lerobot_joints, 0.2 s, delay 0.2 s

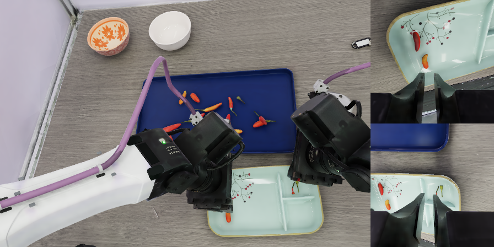R joints 44 86 49 -24 4 48, 227 -59 60, 40 30 -87, -1 -95 -33, 12. L joints -48 84 50 -39 3 -48, 159 75 56, 15 -25 -96, -3 -97 25, 16. Camera 0 0 704, 44 22 -87, 10 -97 -20
{"right_j1.pos": 44.3, "right_j2.pos": 86.3, "right_j3.pos": 49.3, "right_j4.pos": -23.9, "right_j5.pos": 4.1, "right_j6.pos": 47.8, "right_grip.pos": 14, "left_j1.pos": -48.1, "left_j2.pos": 84.4, "left_j3.pos": 50.0, "left_j4.pos": -38.7, "left_j5.pos": 2.9, "left_j6.pos": -47.9, "left_grip.pos": 18}

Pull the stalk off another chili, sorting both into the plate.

{"right_j1.pos": 41.0, "right_j2.pos": 90.0, "right_j3.pos": 55.1, "right_j4.pos": -15.5, "right_j5.pos": -1.2, "right_j6.pos": 50.5, "right_grip.pos": 32, "left_j1.pos": -39.8, "left_j2.pos": 92.0, "left_j3.pos": 63.4, "left_j4.pos": -46.8, "left_j5.pos": 5.8, "left_j6.pos": -24.0, "left_grip.pos": 35}
